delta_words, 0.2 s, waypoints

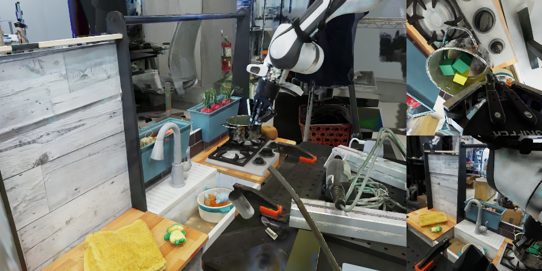R 173 393 1072, -29 95 -4, 48 11 -87, 6. Camera 646, 0 37 93, 100 0 0

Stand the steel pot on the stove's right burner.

R right 8 down 2 away 37 tipaway 1 ccw 1 tipleft 2 close 6
